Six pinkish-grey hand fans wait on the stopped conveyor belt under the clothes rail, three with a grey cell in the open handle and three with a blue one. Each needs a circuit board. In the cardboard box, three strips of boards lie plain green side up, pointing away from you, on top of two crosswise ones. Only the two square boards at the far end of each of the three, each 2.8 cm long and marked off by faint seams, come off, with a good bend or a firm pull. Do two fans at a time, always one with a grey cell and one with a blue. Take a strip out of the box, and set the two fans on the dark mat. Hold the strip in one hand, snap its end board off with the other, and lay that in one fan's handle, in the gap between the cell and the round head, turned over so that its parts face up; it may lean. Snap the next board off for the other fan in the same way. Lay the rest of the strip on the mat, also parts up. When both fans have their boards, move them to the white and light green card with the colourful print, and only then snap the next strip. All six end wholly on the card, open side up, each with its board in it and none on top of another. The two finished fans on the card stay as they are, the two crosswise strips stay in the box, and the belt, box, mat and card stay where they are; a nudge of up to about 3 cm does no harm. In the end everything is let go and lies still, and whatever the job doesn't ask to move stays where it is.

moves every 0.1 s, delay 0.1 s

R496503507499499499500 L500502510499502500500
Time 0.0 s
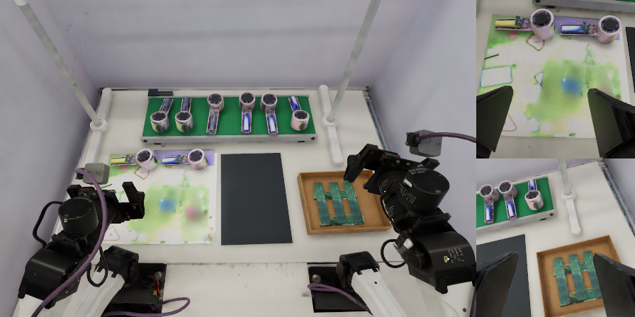C559 R578634333510528596598515485086 L429664324502541591599489502085

R493506514499497499500 L500503520498504501500
R488511526498495498500 L500505534496506501500
R485513535498494497500 L506503545497512502500
R480510541500492497500 L511500552499517502500
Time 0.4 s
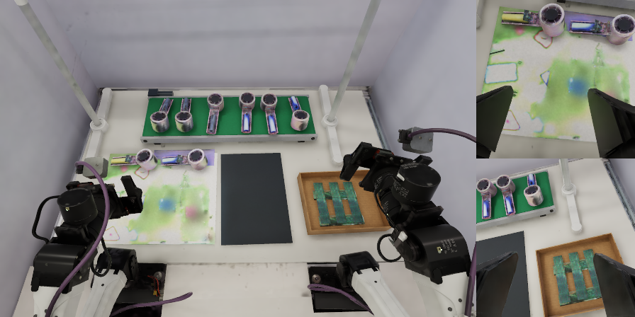C559 R577638336509532594598514486086 L426668328499548588599489507085

R483503533502493497500 L510494542503515502500
R482500534504492497500 L506491543505513502500
R481498535505491497500 L504489545505512502500
R479500540504490497500 L502490552504512503500
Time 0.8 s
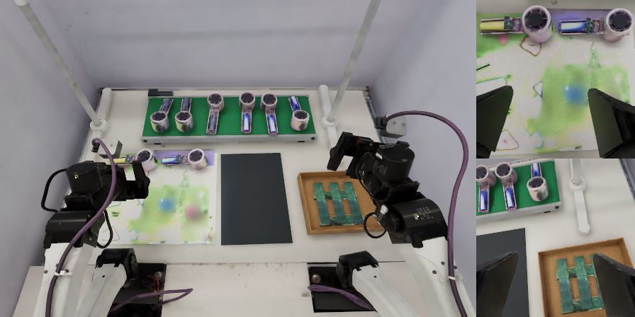C559 R573644346504537593599511491086 L428672339509555583599490496085

R481501535503491497500 L501488545504509503500
R480501536503491497500 L501480548507510503500
R478499536504490497500 L500475551509510503500
R476498540505489497500 L499474557509511503500
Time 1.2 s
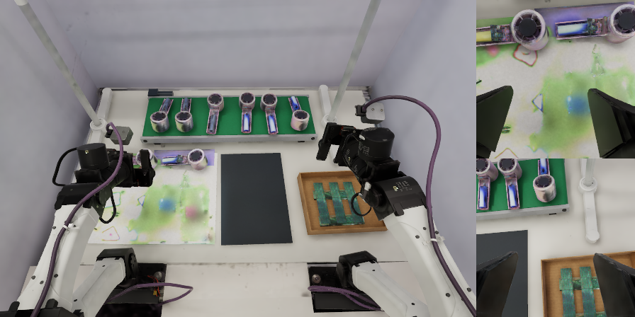C559 R568650357499542591600507497086 L429678350516563576599490488085

R480495534505491498500 L499478549508509502500
R479491536506491498500 L499483548506509502500
R478486538507490498500 L499480548506509502500
R475483545507489498500 L499479557506510503500
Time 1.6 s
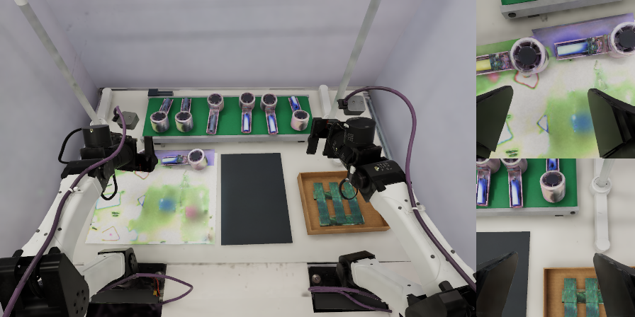C559 R563657366494547588600505504086 L430679362521565573598490481085

R478480539508490499500 L498481548506509502500
R477480539508490499500 L498485545505509502500
R476480540508490499500 L499485546504510502500
R473481546507489498500 L498485553503511502500
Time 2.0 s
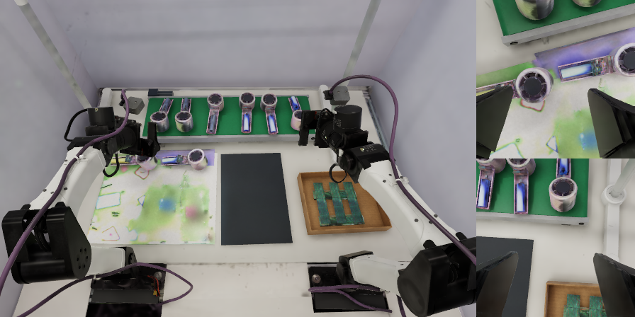C559 R559661376489550586599503511086 L430680375525567570596490474085

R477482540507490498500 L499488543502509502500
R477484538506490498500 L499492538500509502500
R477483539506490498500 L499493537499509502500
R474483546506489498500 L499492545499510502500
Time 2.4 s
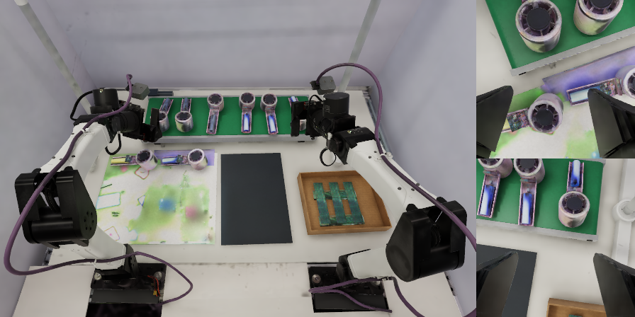C559 R553664388484553583598501519086 L430680390529569566594492467085

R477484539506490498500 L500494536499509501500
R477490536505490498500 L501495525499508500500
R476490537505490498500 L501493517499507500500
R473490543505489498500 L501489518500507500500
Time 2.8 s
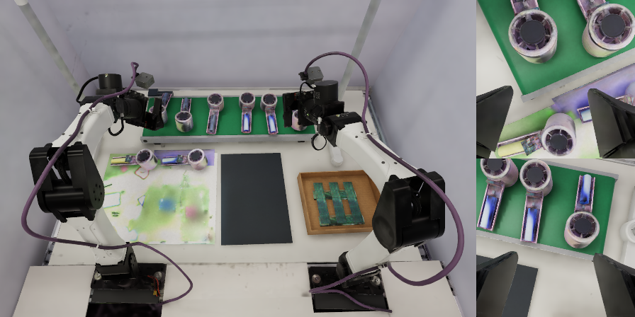C559 R549667398480555581597500525086 L430683399532572562592492462085

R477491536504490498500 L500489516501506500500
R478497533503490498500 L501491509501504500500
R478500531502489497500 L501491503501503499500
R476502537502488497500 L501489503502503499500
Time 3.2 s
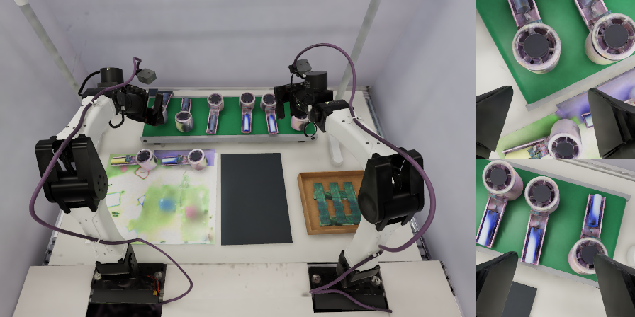C559 R543671410474556579595498532086 L430683403534573559591492459085

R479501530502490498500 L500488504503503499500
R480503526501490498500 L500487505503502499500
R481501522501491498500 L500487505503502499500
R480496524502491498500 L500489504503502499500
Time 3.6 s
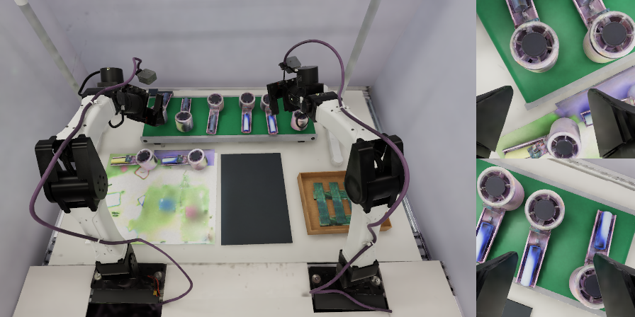C559 R540677418471558576593497538086 L430682403534573559590492458085

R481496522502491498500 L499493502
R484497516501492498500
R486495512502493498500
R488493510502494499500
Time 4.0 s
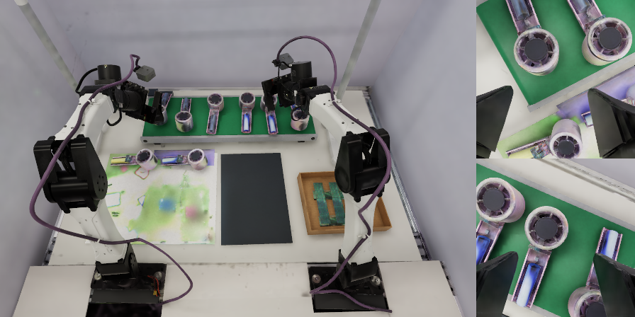C559 R536680425468560573590496543086 L430680404536571560590492456085

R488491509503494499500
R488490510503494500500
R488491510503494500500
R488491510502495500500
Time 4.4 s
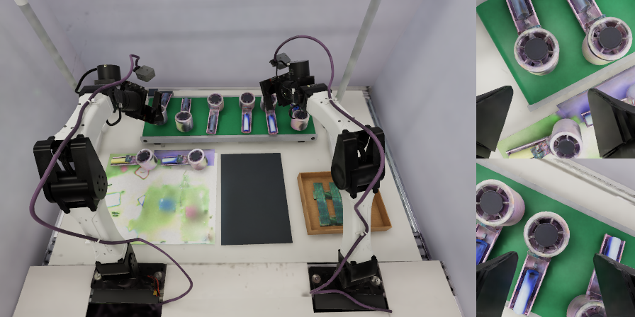C559 R535682427467561572589496545086 L430680404536571560589492456085

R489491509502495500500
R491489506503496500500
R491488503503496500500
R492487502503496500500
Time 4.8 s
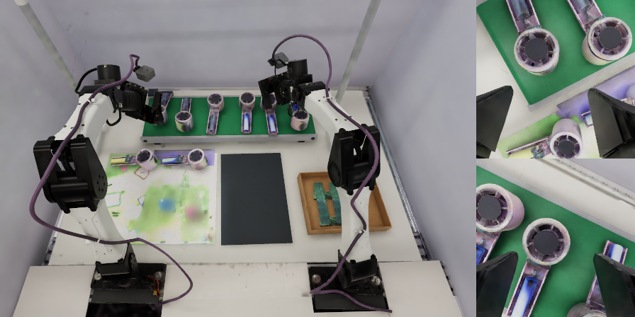C559 R534683429466561571589496546086 L430680404536571560589492456085

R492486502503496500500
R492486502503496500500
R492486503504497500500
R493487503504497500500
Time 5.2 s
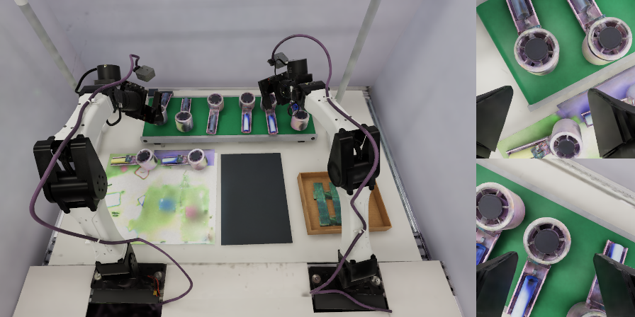C559 R533682429465561571588495547086 L430680404536571560589492456085

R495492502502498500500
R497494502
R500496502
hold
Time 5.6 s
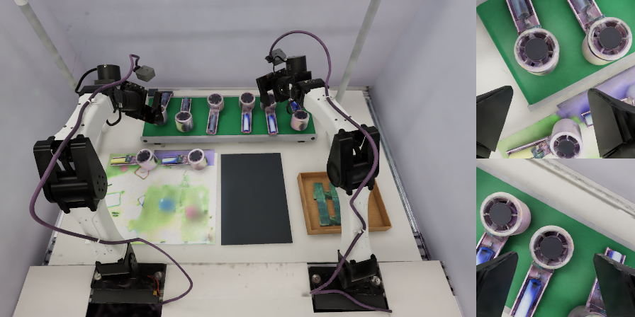C559 R532678430463559572587494549086 L430680404536571560589492456085

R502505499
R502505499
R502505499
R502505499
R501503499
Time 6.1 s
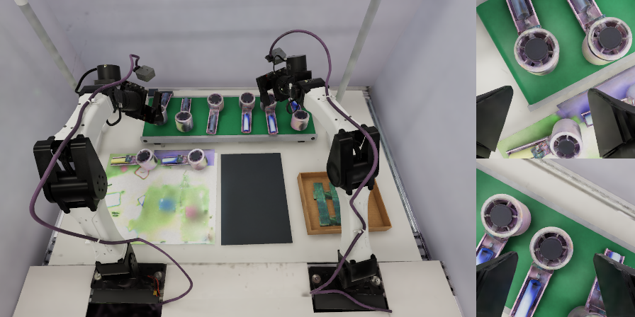C559 R532679430463559572587494549086 L430680404536571560589492456085

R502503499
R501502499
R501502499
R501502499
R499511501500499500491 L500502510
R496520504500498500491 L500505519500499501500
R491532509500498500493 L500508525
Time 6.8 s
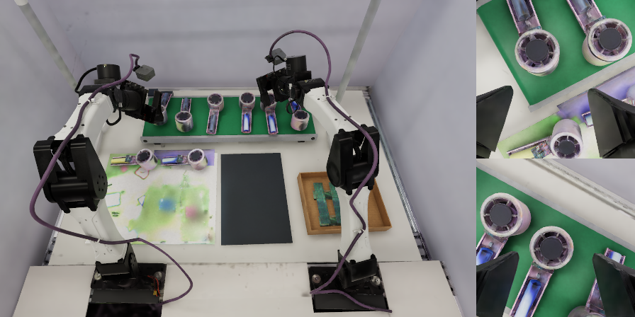C559 R532680430463560571587494549081 L430679405536571561589492456085

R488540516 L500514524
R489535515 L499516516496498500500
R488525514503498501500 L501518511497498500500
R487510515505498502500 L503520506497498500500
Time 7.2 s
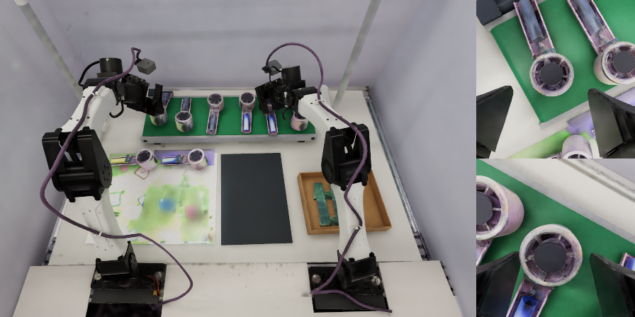C559 R531697432464565567587496550078 L429681414536570562590493456085

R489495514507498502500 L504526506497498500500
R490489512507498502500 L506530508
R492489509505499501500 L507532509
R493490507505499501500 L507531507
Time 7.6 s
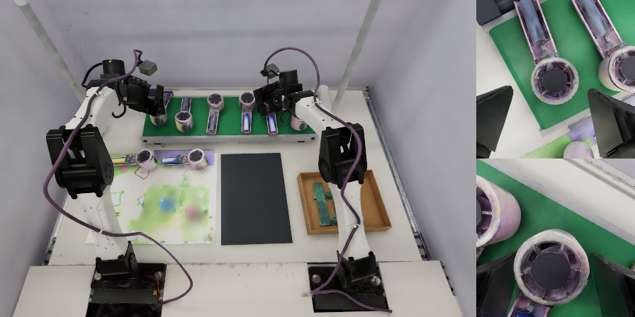C559 R530698433463563569586496550078 L429685415535570562590493457085

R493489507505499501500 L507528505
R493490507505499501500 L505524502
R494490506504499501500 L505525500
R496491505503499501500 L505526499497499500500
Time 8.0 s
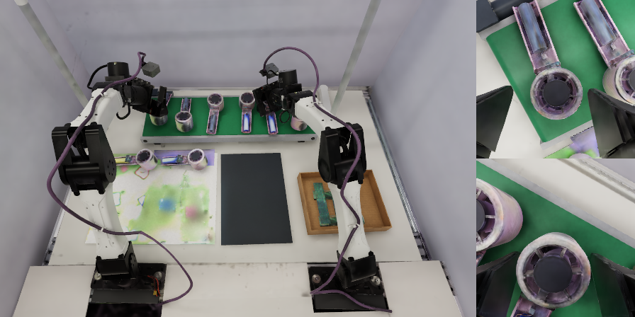C559 R529697434462562569586496551078 L430688418535570563590493457085

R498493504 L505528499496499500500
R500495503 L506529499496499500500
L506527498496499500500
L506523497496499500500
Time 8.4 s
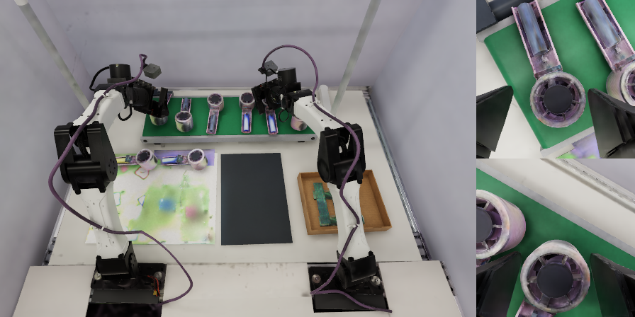C559 R528695435462559571586495551078 L430691419535570563590493457085

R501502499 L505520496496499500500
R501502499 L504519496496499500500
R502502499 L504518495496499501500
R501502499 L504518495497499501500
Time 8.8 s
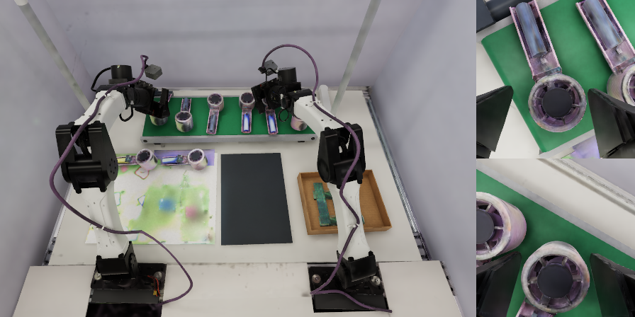C559 R527695435461559571586495551078 L430692420535570563590493457085

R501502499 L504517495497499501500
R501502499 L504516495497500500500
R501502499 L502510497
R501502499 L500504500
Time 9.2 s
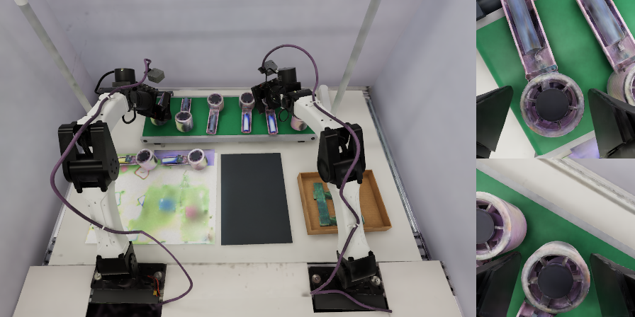C559 R527695435461559571586495551078 L432696418535571561590492458085

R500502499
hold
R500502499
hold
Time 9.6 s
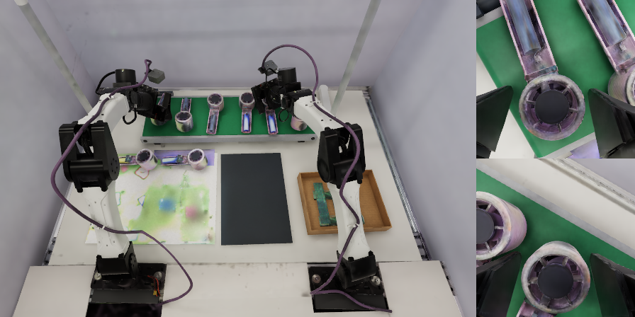C559 R527695435461559571586495551078 L432696419535571561590492458085

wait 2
R501501499500500500474 L499501499499500500466
R501501499500500500474 L499501499499500500466
R501501499500500500482 L499501499500500500475
R500501499500500500494 L499500499500500500494
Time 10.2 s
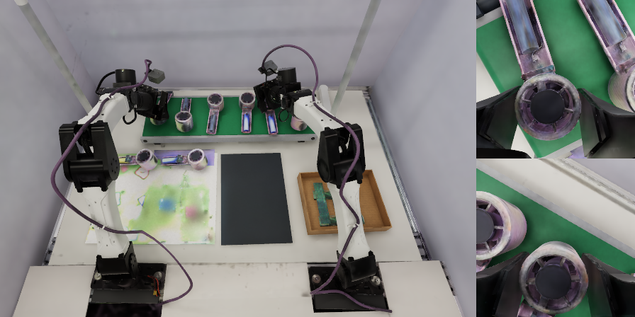C559 R527695435461559571586495552059 L432696419535571561590492458059

R500501499500500500494 L499500499500500500494
R500501499500500500494 L500500499499500500494
R501496498500500500460 L500495498499500500460
R501490498 L500488498
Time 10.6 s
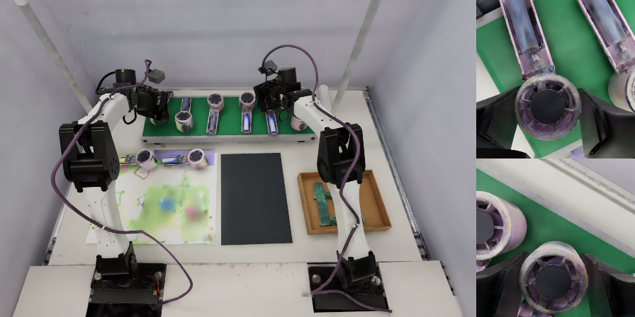C559 R527695435461559571586495552059 L432696419535571561590492458059

R501475491 L502474489
R501460484500501500490 L506460480500499500490
R502443470500502500490 L513447463500497500490
R503425459501504500490 L520435449501496500490
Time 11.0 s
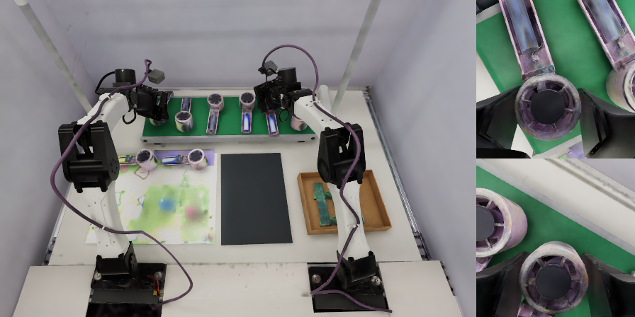C559 R528695432462562568586496552059 L432694415534573559591491459059

R501426468504504501490 L519441460503497500490
R498431470506504502490 L520444468505498500490
R499448470506505502490 L516455473505497500490
R504469463502506501490 L515466465502496500490
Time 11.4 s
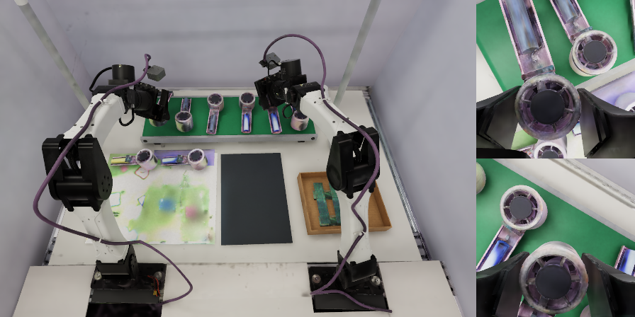C559 R527678422461561569585495552059 L438680404533572561591492460059

R503475472502506501490 L513470470502497500490
R501473472505506502490 L519467472504497500490
R501474470507506503490 L522469473505497500490
R502480461507507503490 L527475467504496500490
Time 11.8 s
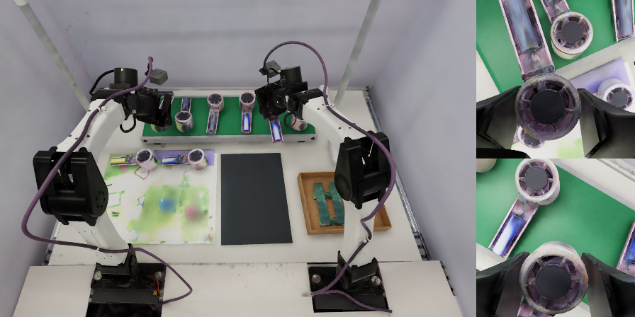C559 R528680412464565567586495551059 L442677395532574560592491462059

R500476472508506504490 L522477475504497500490
R499476477509506505490 L523478477505496500490
R499480479510506505490 L523480477506495500490
R502489471509507504490 L528485471505495500490
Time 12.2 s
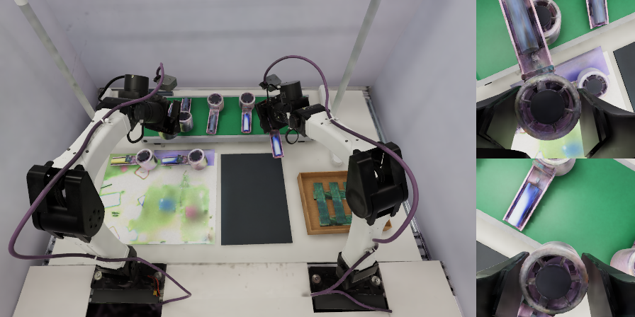C559 R528682400465565567586495550059 L450675385531575559592491463059

R500488476508506503490 L525482478506496499490
R498490480509506504490 L525479482508495499490
R498493484509506505490 L524480483508494499490
R501502479509506505490 L528483477507494499490
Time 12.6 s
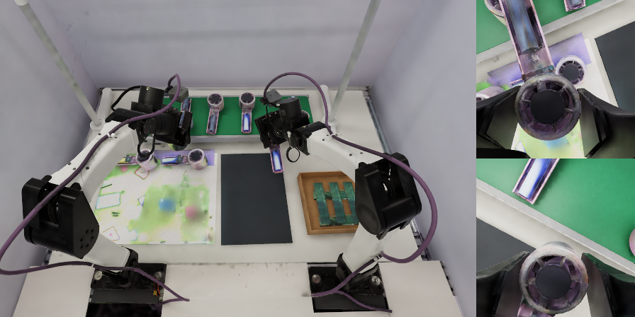C559 R528688388466565568587495549059 L459675375528576559593492465059

R500499484508505504490 L525482482507495499490
R499498487509505504490 L524483483508494498490
R497498490510505505490 L523486483508493498490
R498504486509505505490 L528490478507493498490
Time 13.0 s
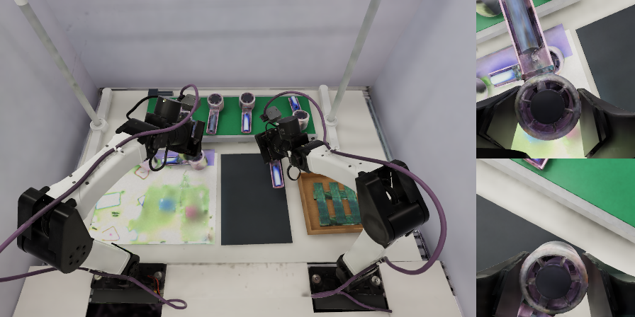C559 R528696380467566567587494549059 L467675367528576559593493464059

R498499490508505505490 L523488485507494498490
R498495497508505505490 L523493491508493497490
R497490503510505505490 L522500495508493497490
R498492503510505505490 L526508493508494497490
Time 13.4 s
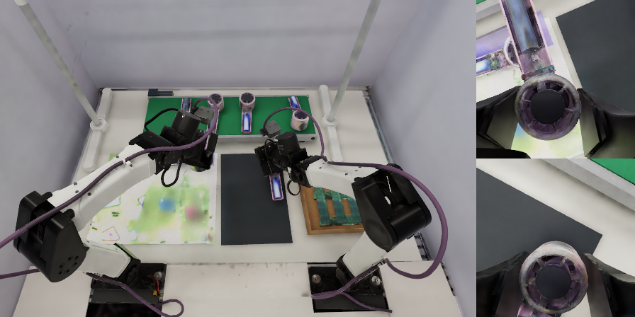C559 R528703374467566567587494549059 L475678359527576559594494465059

R498491503508505505490 L523502496508495497490
R498488506507505505490 L524504500508495496490
R497485510507505505490 L525508503508494497490
R498487509507505504490 L530518500507495497490
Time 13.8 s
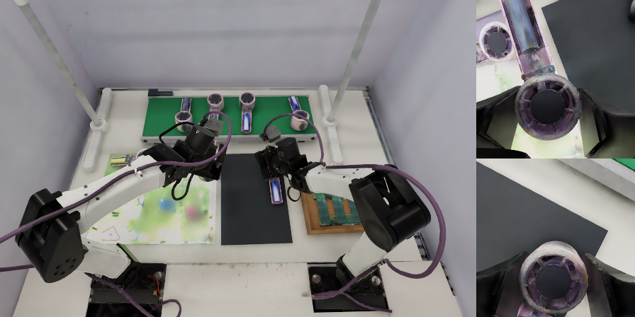C559 R528705372466564569587494548059 L482683354526575560594494466059

R499489507505505503490 L526515499506496498490
R500491506504504502490 L526514500506496497490
R500490506504504502490 L526509503508495496490
R500490506504504502490 L527510503508495496490
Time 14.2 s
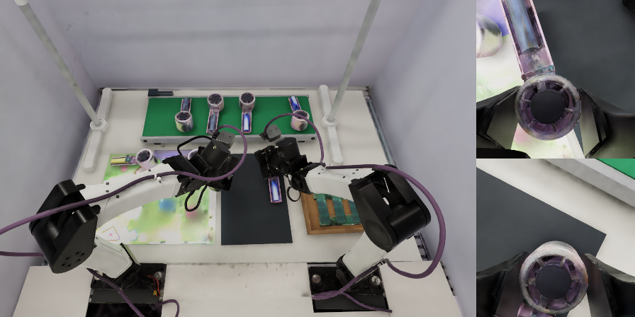C559 R528704373466562570588494548059 L490693350525576560594495466059

R500490506504504502490 L525511502507496496490
R500490506504504502490 L518503505507495496490
R500491505504504502490 L514500507507495496490
R499492504503503502490 L512498508507495496490
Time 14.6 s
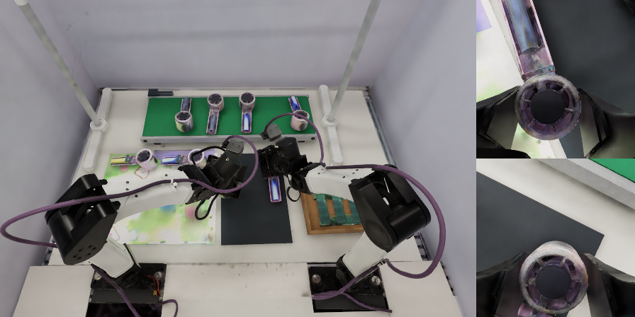C559 R528704374467561572588494546059 L495699348525576560594495467059

R499494502502502502490 L511500507506496497490
R500495501 L509501505506497498490
R500496500 L509500505505497498490
R500497500 L509499505506497497490
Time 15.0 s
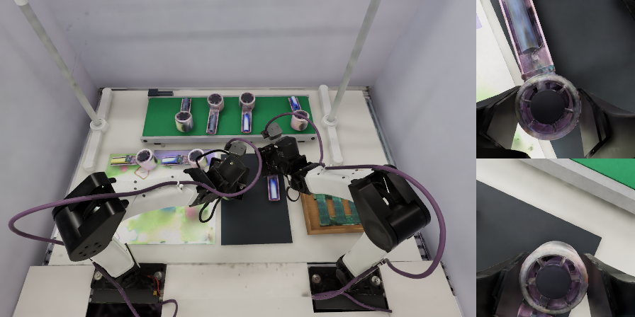C559 R528703375468560574590494544059 L497701348525575561594495468059

L508497507506497497490
L506497507506497498490
L504497508505497498490
L504495508505497498490
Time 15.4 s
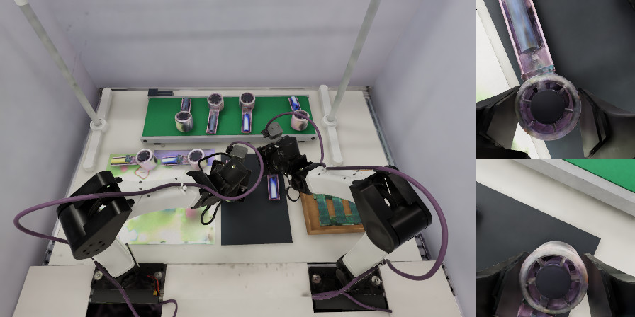C559 R528702375468559574590494544059 L499704347525575562595495468059

L503494507505498498490
L503493507505498498490
L503493507505498498490
L503492507505498498490
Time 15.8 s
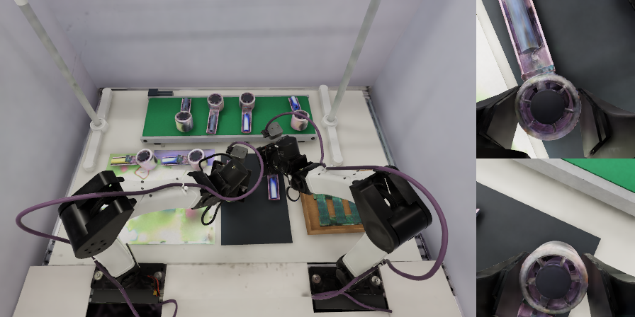C559 R528702375468559574590494544059 L499704348525574562595494468059

L502492506505498499490
L502493506504498499490
L501494504503498499490
L501495503
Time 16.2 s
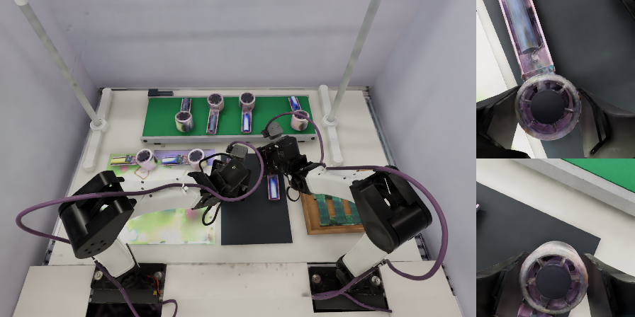C559 R528702375468559574590494544059 L499703349525573564595495469059

L502496501
L502497500
L501497500
L501497500
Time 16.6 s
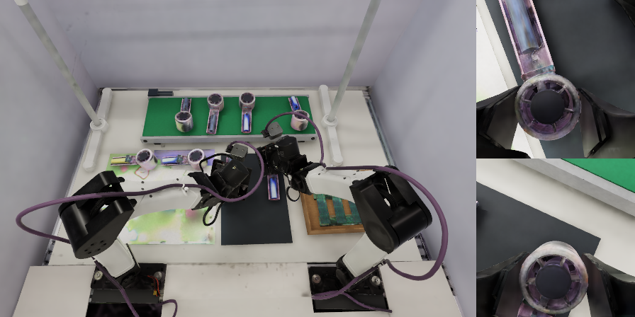C559 R528702375468559574590494544059 L499703349525572565595495470059

L501498501
L501498501
L501498501
L501498501
L501498501
L501498501
L501498501
L501498501
R500504499 L501501501
R500507499 L500504500
R500509500 L501506500
R500510501 L500509500
R499507503501500500517 L499510500500500500517
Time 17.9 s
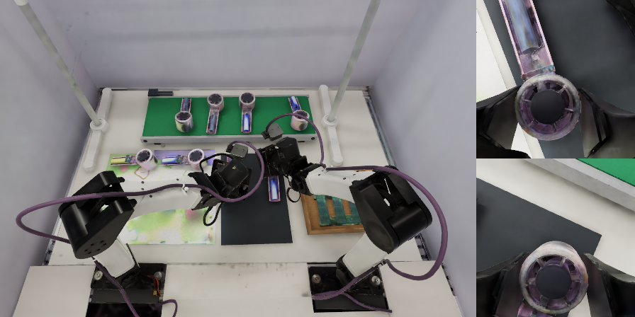C559 R528703374468560573590494544059 L500703349525571566595494470059

R498507503501500500517 L498511499500500501517
R498507503500500500517 L497512498499500502516
R499508502 L495514496498500503500
R499509501 L493515495497500504500
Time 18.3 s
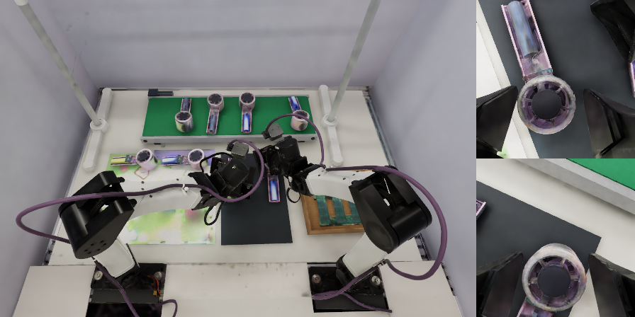C559 R528702374467558575590494544075 L501701350527569567595492470075

R500509501 L493515495497500504500
R500508500 L493515495497500504500
R500501500 L493510494498500503500
R500493499 L495501495
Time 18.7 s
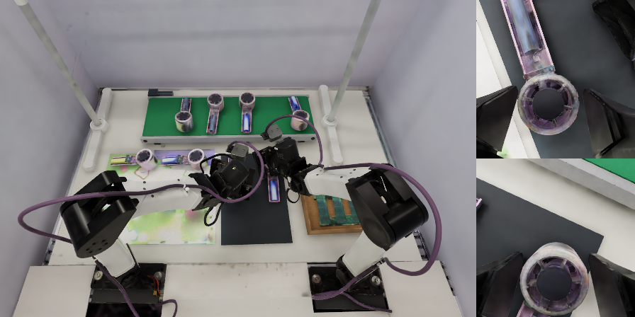C559 R528705374468560574590494544075 L500705349525571566595494470075

R502480496 L496483494
R503469494 L497469492
R504455492 L497455490
R504445492 L499443491
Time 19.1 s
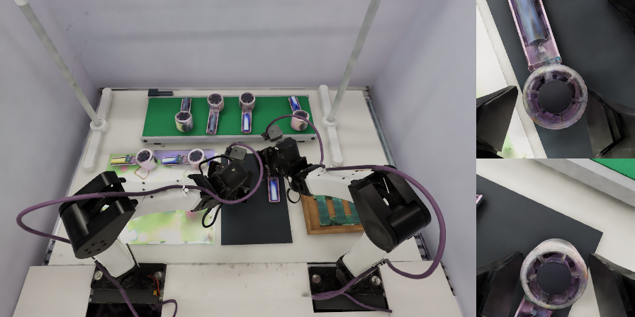C559 R529703373468561573590494544075 L498704348524572565595495470075

R509451489499502501500 L502441496502500495500
R516462484495504500500 L501448498502499492500
R527482474490508498500 L498461498502498489500
R534496468486510498500 L498469499503497486500
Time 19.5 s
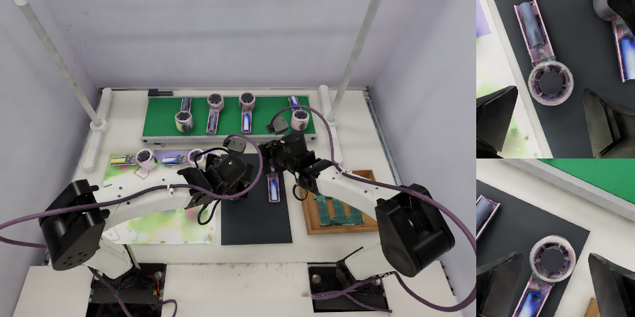C559 R531690370468559574590494544075 L499690347527570567595491470075

R540502466485513498500 L500472500503497482500
R544504464485514498500 L501477500503498481500
R545508460484514498500 L502478502503498479500
R546511457483514497500 L505477503504498478500
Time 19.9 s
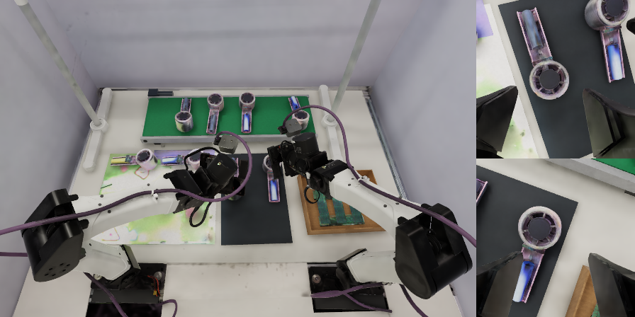C559 R540689363475567570593498536075 L497685346533564569594481473075

R537510464485512497500 L507478503503499481500
R536512464485512497469 L507476503504499480481
R536514462484512498469 L507475504504499480481
R541515459483513498477 L505476503504498478486
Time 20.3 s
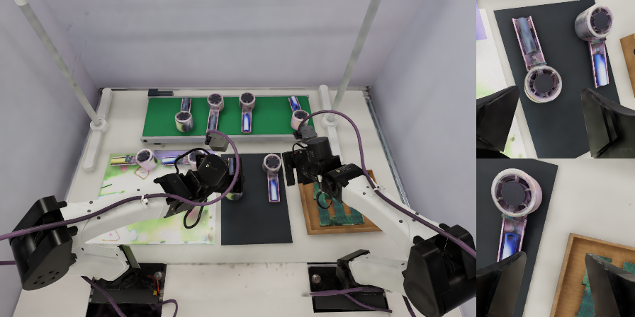C559 R550690355483574565597500526057 L497682346539557572592468476064

R533512464486511498500 L505477503504499482500
R527514467486509499500 L507476503504499482500
R522517469487508499500 L507477503504500483500
R522519470487508499500 L505478502504500484500
